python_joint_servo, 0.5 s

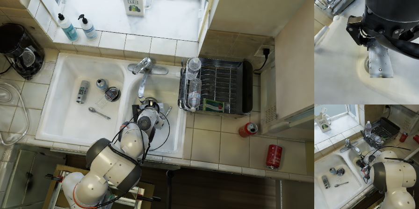R joints -46 28 17 -137 -29 192 72, 565 -201 -111, 50 -2 -86, -84 -26 -48, 58. Camera 175 -305 1289, 29 6 -96, 21 -98 0
arm.servo_j([-0.795, 0.487, 0.300, -2.383, -0.505, 3.357, 1.263])
arm.gripper.move(0.058)

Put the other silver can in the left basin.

arm.servo_j([-0.789, 0.494, 0.296, -2.375, -0.505, 3.359, 1.262])
arm.gripper.move(0.057)
